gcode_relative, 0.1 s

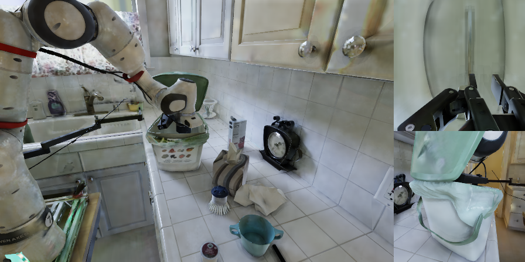R 509 292 67, -7 12 -99, 37 92 9, 25. Camera 333 -498 520, 28 88 -40, 95 -30 0

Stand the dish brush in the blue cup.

G91 G1 X-1.6 Y-4.9 Z25.5 A0.0 B0.0 C0.0 S25.3
